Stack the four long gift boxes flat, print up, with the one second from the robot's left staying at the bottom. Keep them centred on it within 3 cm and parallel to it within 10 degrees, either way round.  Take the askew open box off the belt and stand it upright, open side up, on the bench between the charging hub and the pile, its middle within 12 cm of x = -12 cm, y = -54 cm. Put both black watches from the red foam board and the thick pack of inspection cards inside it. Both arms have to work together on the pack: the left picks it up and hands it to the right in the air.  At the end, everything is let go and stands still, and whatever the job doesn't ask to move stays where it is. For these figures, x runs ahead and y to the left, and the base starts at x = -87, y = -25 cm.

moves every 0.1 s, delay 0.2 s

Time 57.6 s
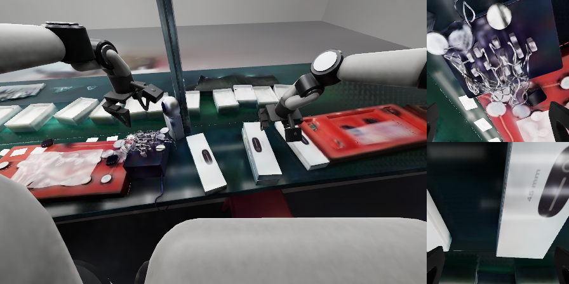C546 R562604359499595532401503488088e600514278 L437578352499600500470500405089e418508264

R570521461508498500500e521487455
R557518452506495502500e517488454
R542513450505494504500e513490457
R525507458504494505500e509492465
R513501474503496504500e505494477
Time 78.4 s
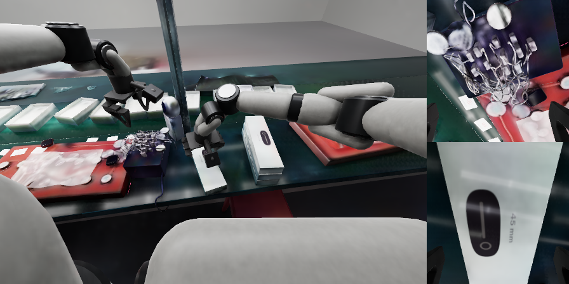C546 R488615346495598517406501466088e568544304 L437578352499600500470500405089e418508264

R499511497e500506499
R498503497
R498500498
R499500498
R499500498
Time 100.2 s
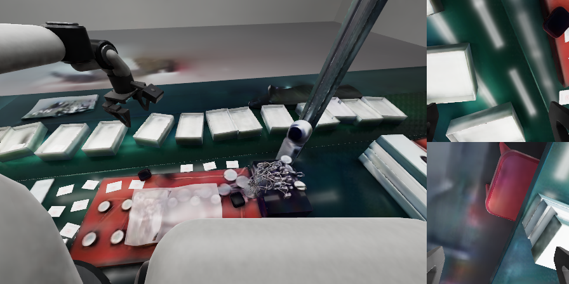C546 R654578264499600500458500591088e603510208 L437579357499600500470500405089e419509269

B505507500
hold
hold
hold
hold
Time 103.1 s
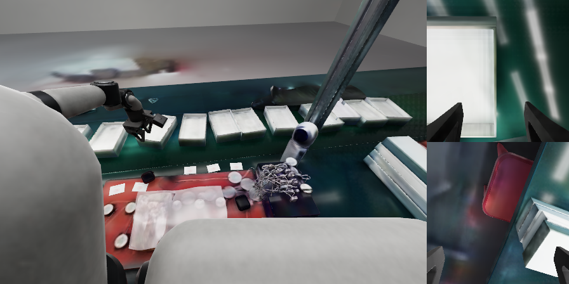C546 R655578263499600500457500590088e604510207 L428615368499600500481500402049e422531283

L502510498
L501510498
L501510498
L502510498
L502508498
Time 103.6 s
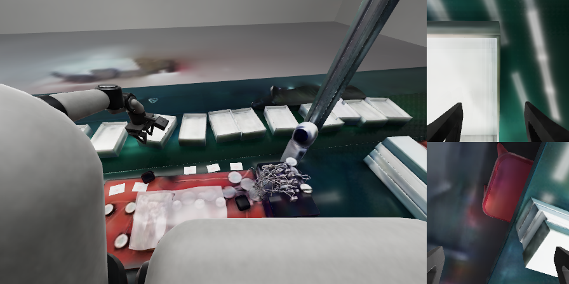C546 R655578263499600500457500590088e604510207 L429619368499600500481500402049e423533284

L501505498
L500504498
L499504498
L499504497
L500503498
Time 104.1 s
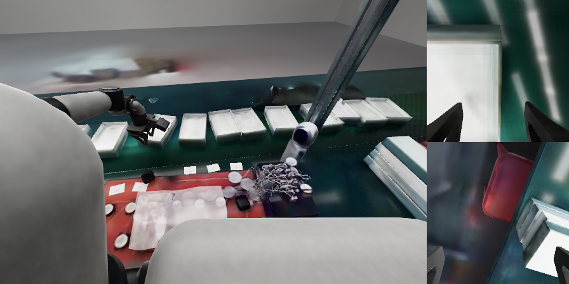C546 R655578263499600500457500590088e604510207 L429620368499600500481500402049e423534284

hold
hold
hold
L500500499500500500460
L500499499500500500460
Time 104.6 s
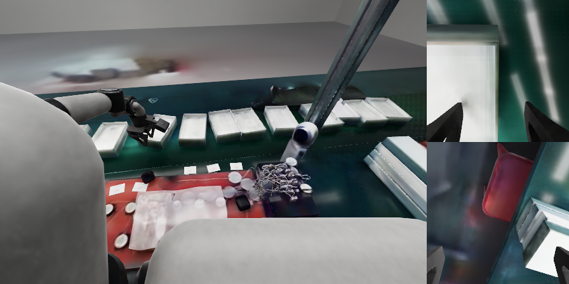C546 R655578263499600500457500590088e604510207 L429621368499600500481500402049e423534284

L501499500500500500465
L501499500500500500485
hold
hold
hold
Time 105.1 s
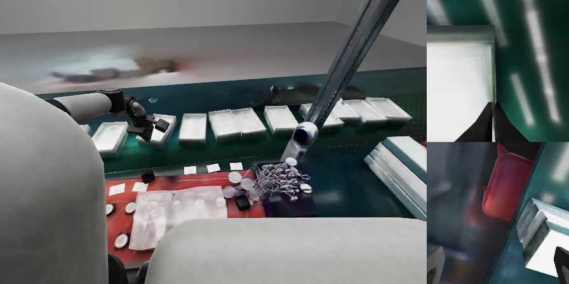C546 R655578263499600500457500590088e604510207 L429621368499600500481500402002e423533284

L500493500
L500487500
L501478500
L499470501
L500460492
L501456482
L499470486
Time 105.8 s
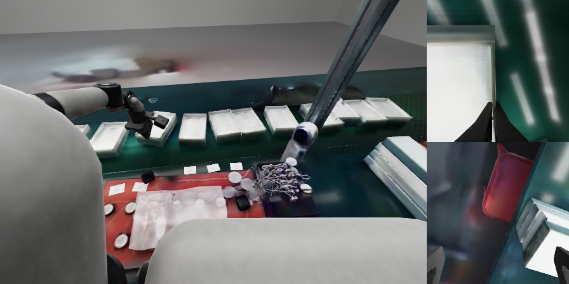C546 R655578263499600500457500590088e604510207 L430612367500600500481500402002e422530282

L494486496
L497497499
hold
hold
L500499498
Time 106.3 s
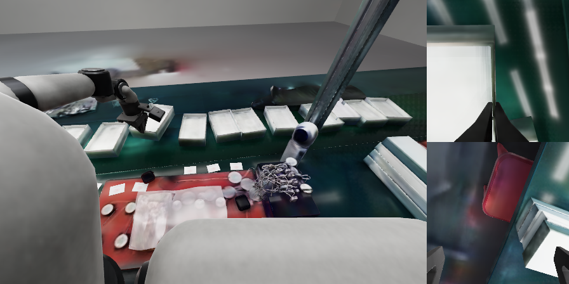C546 R655578263499600500457500590088e604510207 L430604364499600502481501402002e420523277

hold
hold
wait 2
L511493502500502499499e502497501
L541477507502510497499e505491504
L582454509505520494499e511482507
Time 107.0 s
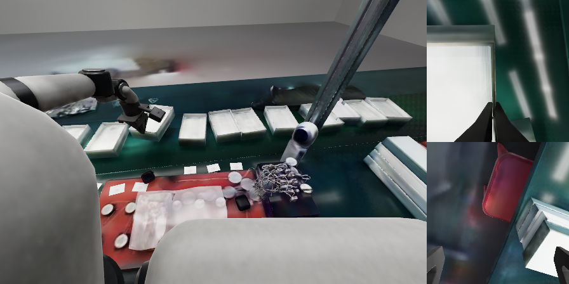C546 R655578263499600500457500590088e604510207 L432604363500600499480499402002e422521278

L623430504508531491499e516472509
L642417484509540492499e522465508
L588447483506526497499e514476504
L583453464504527499499e516474502
L592455436502534502499e521467500
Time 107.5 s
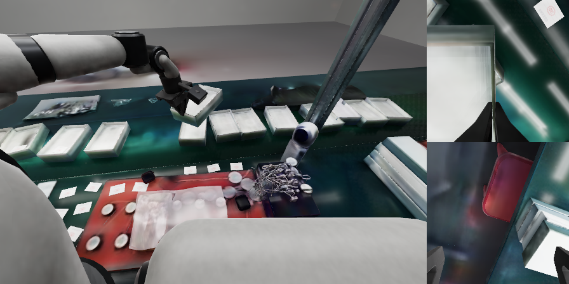C546 R655578263499600500457500590088e604510207 L483576361513599507439513422002e428511280

L612447406503545504499e529458498
L594455401504544507499e532458496
L555480408501535510499e527466492
L529494427500525510499e520475492
L514497456501515507499e512484494
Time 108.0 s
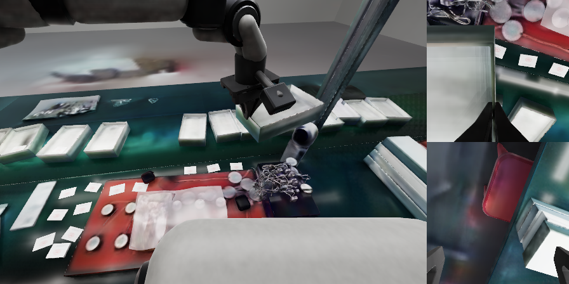C546 R655578263499600500457500590088e604510207 L524560320506600500404506472002e438497280

L505498482501507503499e506492497
L500500495
hold
L500498499
hold
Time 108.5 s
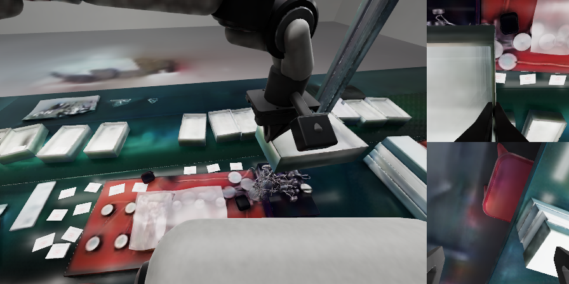C546 R655578263499600500457500590088e604510207 L527559309500600500401500484002e443492278

hold
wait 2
L502500501e502500502
L507504504e506502508
L515509508500500501499e514505517
L523515510499499502499e522509526
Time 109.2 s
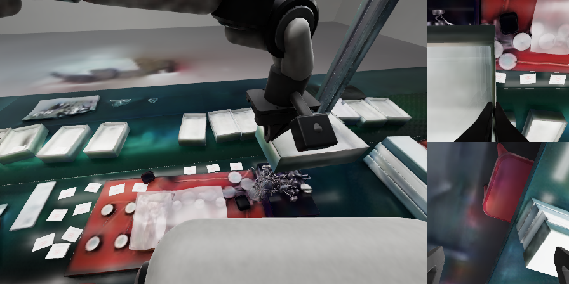C546 R655578263499600500457500590088e604510207 L528559309500600500401500484002e445493280

L530522511e529514532
L537526509499500502499e535518534
L544528506e541522534
L550529501499501502499e547524532
L554530495e551526528
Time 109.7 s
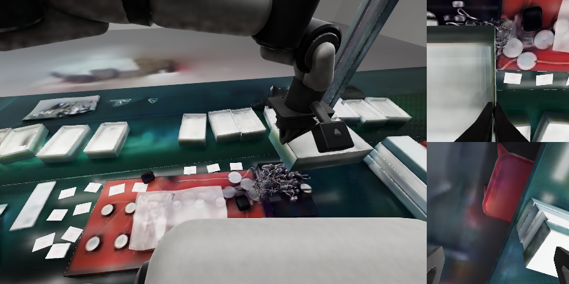C546 R655578263499600500457500590088e604510207 L543569315497600500401497483002e458499292

L557529489e553528522
L558526482e553528516
L557522478500501499499e552526510
L555518474501501498499e549524504
L551513472e545521499
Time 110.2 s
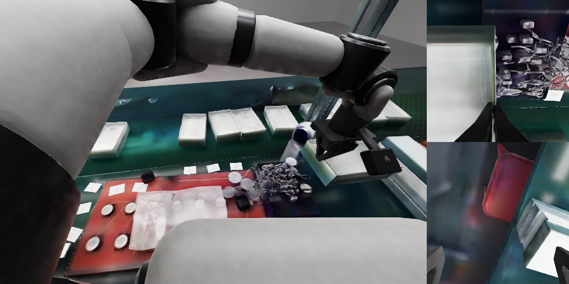C546 R655578263499600500457500590088e604510207 L573582310497600500401497483002e484511302

L545509472500501498499e540517496
L537506476500500497499e531513495
L527504481e522510495
L517502489e514506497
L508500496e505503499
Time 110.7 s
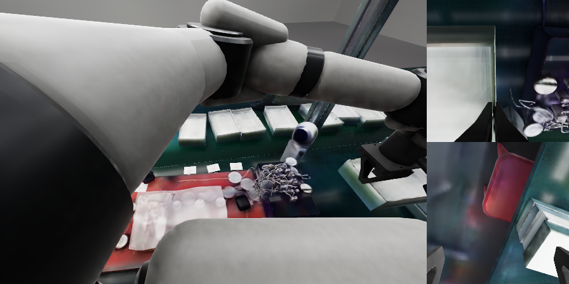C546 R655578263499600500457500590088e604510207 L591586298499600500401499485002e500518302

L502500500
L501500502
L501500502
L501500502
L501500502
hold
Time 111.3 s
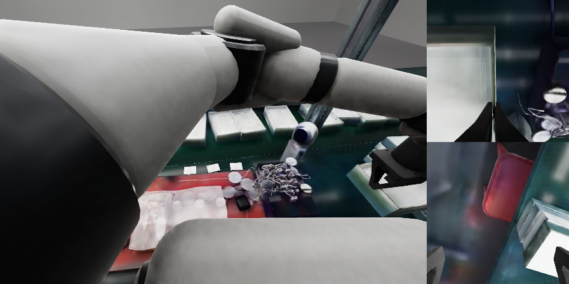C546 R655578263499600500457500590088e604510207 L592586298500600500401500485002e503519301

hold
hold
L500509504e500505501
L501534511499499499499e502518502
L500562517e505531502
L500574515e508538500
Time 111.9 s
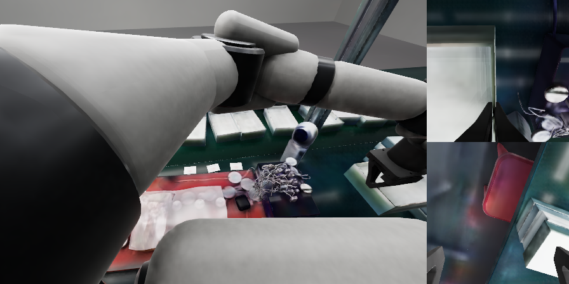C546 R655578263499600500457500590088e604510207 L592592301499600501402499483002e503523301

L501565508500502499499e509535498
L505540499500503498499e508523497
L507513494499503497499e504509498
L507499495499502498499
L504497496
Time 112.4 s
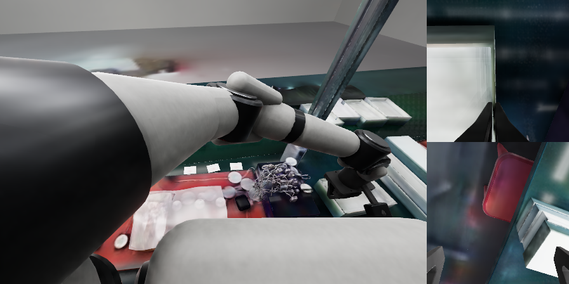C546 R655578263499600500457500590088e604510207 L590620306498600501402498483002e505536301

L503498497
L502499498
L502499498
L502499498
L501499499
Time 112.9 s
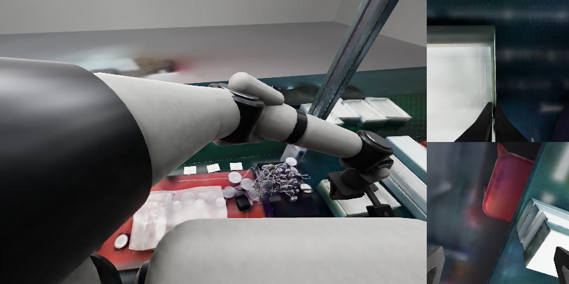C546 R655578263499600500457500590088e604510207 L590620306498600501401498484002e506536301

hold
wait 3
L500499500500500500540
L500498500500500500540
L500492500500500500540
L500485500500500500540
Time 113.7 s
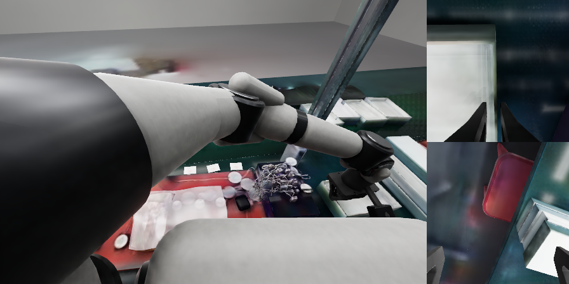C546 R655578263499600500457500590088e604510207 L591619306499600501401499484038e505535301

L500470499500500500529
L497460502500500501514
L480455501501491502500
L462457498501483502500
L453457498501480502500
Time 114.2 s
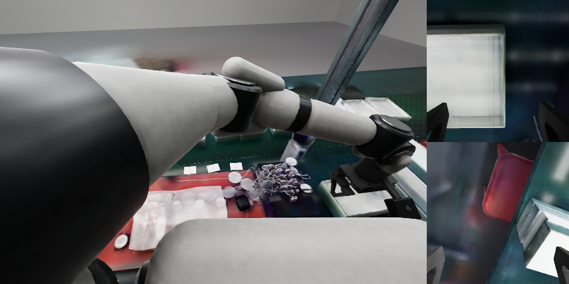C546 R655578263499600500457500590088e604510207 L591604304502600500402502481073e501529303

L453457502501479502500
L454456501500479502500
L455456497500480502500
L471474500500488502500
L488492502501496502500
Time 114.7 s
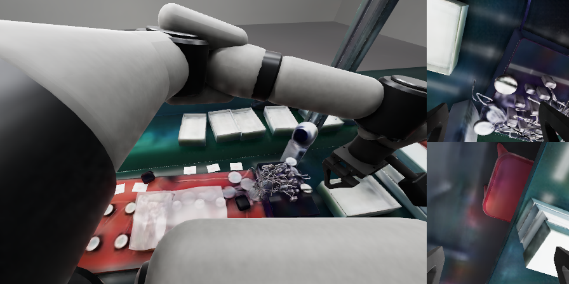C546 R655578263499600500457500590088e604510207 L569580301502600501415502447073e485517305

L495501500e501494498
L496501499
L497500500
hold
hold
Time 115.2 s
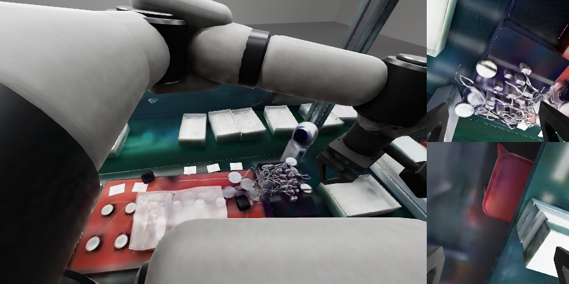C546 R655578263499600500457500590088e604510207 L567579301501600500416501446073e481514304

hold
L498500503e499499500
L493503510500498501500e494499500
L487506521501497501500e487499500
L478509533502495500500e479498500
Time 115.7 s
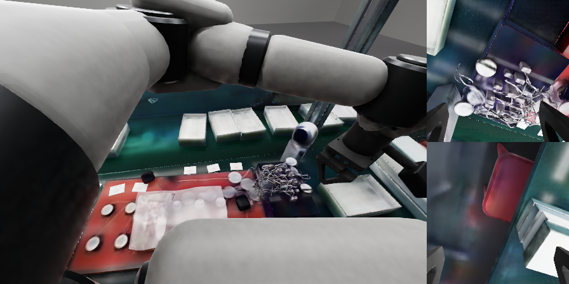C546 R655578263499600500457500590088e604510207 L567580302500600501417500445073e479514304

L471511543504494500500e472498499
L461514550504493501500e467498497
L451516554504492501500e462498494
L440518557505491501500e457498491
L429520556505490501500e453498487
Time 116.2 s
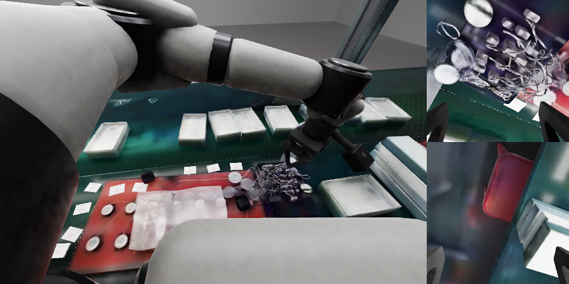C546 R655578263499600500457500590088e604510207 L550587322497600505423501437073e466513302

L418521552504489501500e451498482
L408522546503488501500e450498477
L399523538502488502500e451497472
L392523526502487502500e452497466
L387523513501487502500e454497461
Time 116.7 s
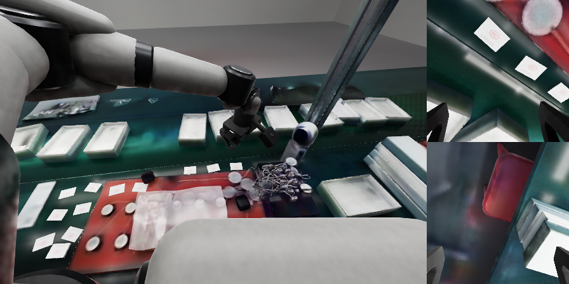C546 R655578263499600500457500590088e604510207 L502599347491599511437503422073e442511289

L384522499500487501500e458496456
L385521486499487501500e462496452
L388520472499486500500e467496448
L395519459499486499500e473495446
L402517446498486499500e479495445
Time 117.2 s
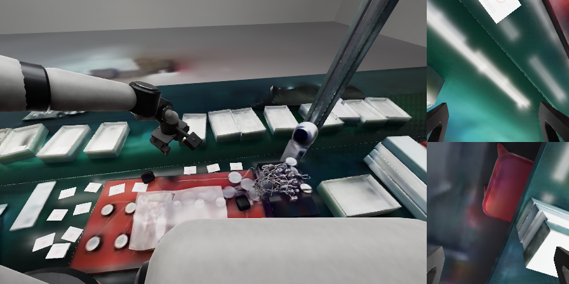C546 R655578263499600500457500590088e604510207 L445609340487599508457502410073e424509267

L412515438498487498500e485495445
L423513433498487497500e490495446
L435512428498487496500e495496448
L448510427498487496500e500495451
L458509427498488496500e504495456
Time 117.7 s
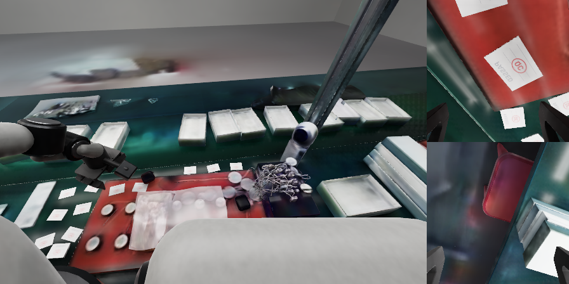C546 R655578263499600500457500590088e604510207 L407616308491600502478500402073e418506242

L468507431499490495500e507495461
L478506438499491495500e509496466
L484503448499492497500e509497471
L490497468502494498500e508497477
L494497478502496498500e506497483
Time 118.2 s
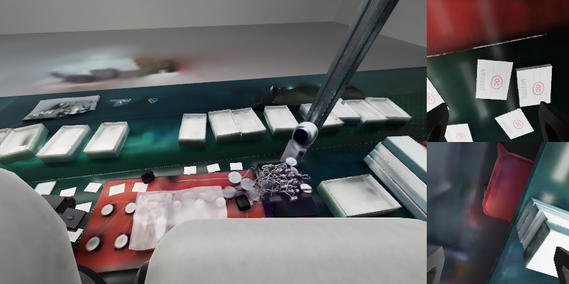C546 R655578263499600500457500590088e604510207 L394620277497600497495497400073e420505225

L498499484e504498491
L500500492e502499496
hold
L501499501
hold
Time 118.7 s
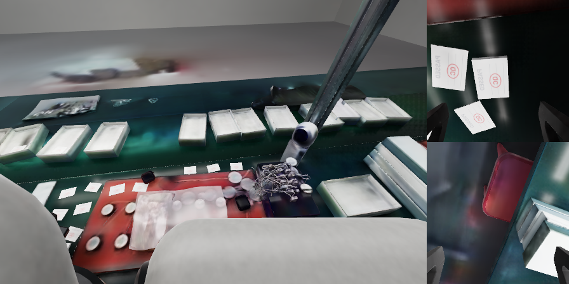C546 R655578263499600500457500590088e604510207 L392619271499600499500499400073e422505219

hold
hold
hold
R498499502500501499500e499501497
R491499507e497506490
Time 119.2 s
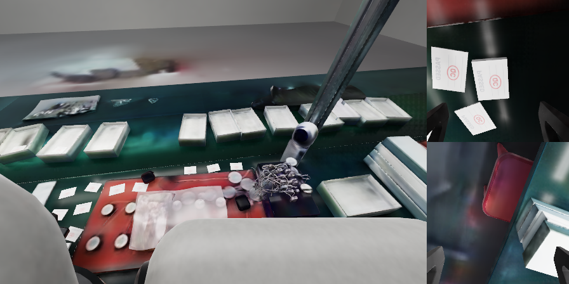C546 R655578263499600500457500590088e604511206 L393619271499600499499499400073e422505219

R481497513502502498500e494512482
R471494516502504498500e491518475
R462491514502504500500e489523473
R457488511501504501500e489526474
R456488506500503502500e489525477
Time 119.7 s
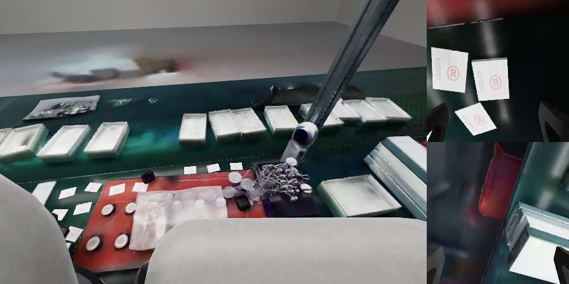C546 R641575270502600501460500592088e601517198 L393619271499600499498499400073e422505219

R462489503500502503500e491522483
R476492500e494514490
R491496499e497506495
R499499498
R500501498
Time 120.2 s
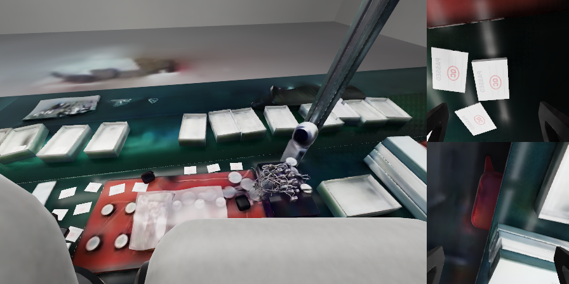C546 R628571272500600502462498592088e598525192 L393619271499600499498499400073e422505219

R500500498
R500501498
hold
hold
hold
R498498503e501497502
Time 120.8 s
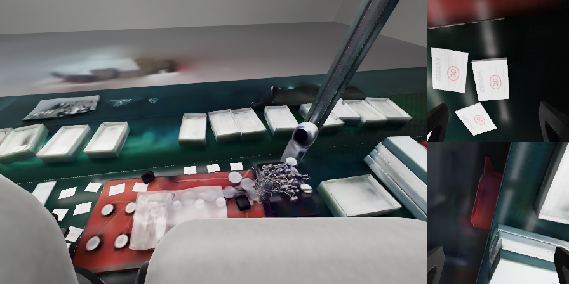C546 R628572271499600501463499593088e598524192 L393619271499600499498499400073e422505219

R493495512501499502500e504493505
R485490525504499504500e507487510
R476486538506499506500e510481516
R467484548506499508500e513477522
R458482556506498510500e514473529
R448483562506498511500e514470536
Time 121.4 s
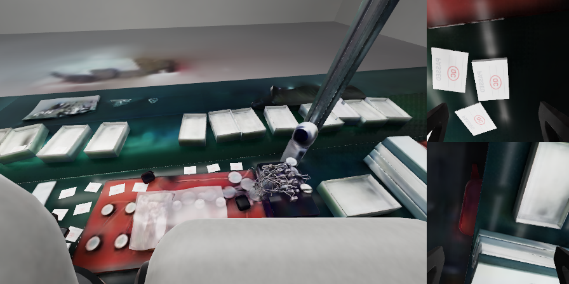C546 R619567284490599508464489593088e601518198 L393619271499600499498499400073e422505219

R439488563505499512500e513468541
R431493563504501513500e510468547
R426499560502502514500e508469553
R421508555500504513500e504472558
R420518547497506512500e498474563
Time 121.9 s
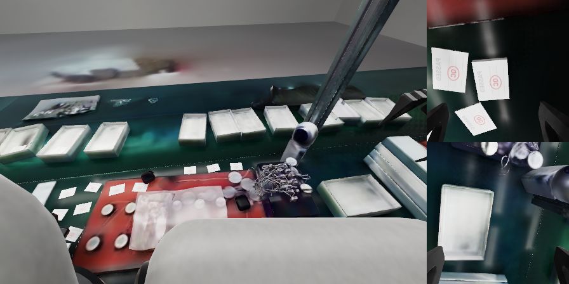C546 R588560316468593518472472592088e605504218 L393619271499600499498499400073e422505219

R420522539496506508500e493476565
R421526532496507505500e489481567
R424542515492507502500e484487567
R430550500490507498500e479492566
R439552489491506495500e475496563
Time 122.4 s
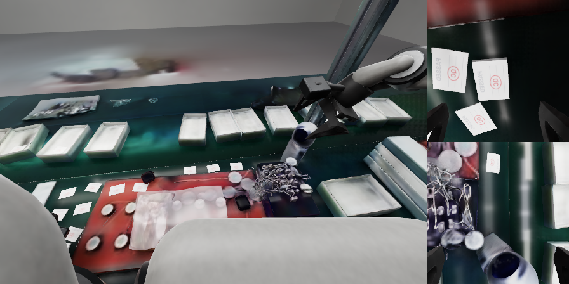C546 R546576334458589517493478597088e601495251 L393619271499600499498499400073e422505219

R447553477491504492500e471501559
R457551468491503488500e469505554
R465546462493500486500e467507549
R473540459494498486500e467509543
R481533459495496486500e468510536
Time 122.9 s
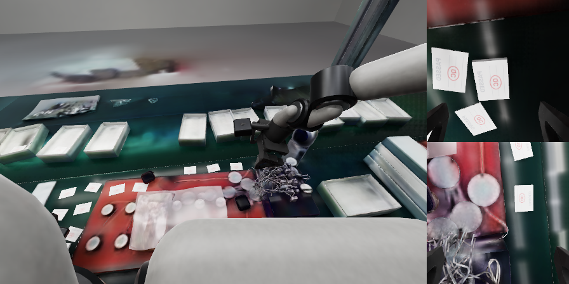C546 R526598323474596508500491600088e589495276 L393619271499600499498499400073e422505219

R488527460496495486500e470511530
R492520465497494487500e473510524
R495514472498494490500e478508518
R496509479499495493500e483506513
R498505488500497496500e490503507
